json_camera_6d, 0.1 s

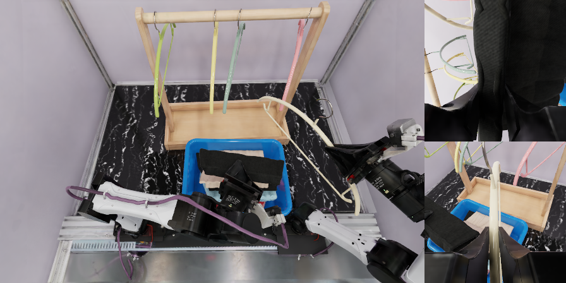R 281 15 536, -51 -68 52, 86 -37 34, 11. L 73 74 632, 51 -58 64, -8 70 71, 29. Camera 957, -1 -50 -87
{"right": {"position": [0.281, 0.015, 0.536], "rotation": [0.041, -0.626, -0.779, 0.862, -0.372, 0.345], "gripper": 0.011}, "left": {"position": [0.073, 0.074, 0.632], "rotation": [0.857, 0.413, -0.308, -0.085, 0.703, 0.706], "gripper": 0.029}}

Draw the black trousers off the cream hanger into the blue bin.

{"right": {"position": [0.268, -0.027, 0.529], "rotation": [0.077, -0.585, -0.807, 0.886, -0.331, 0.324], "gripper": 0.000}, "left": {"position": [0.075, 0.049, 0.663], "rotation": [0.880, 0.351, -0.320, -0.038, 0.724, 0.688], "gripper": 0.000}}
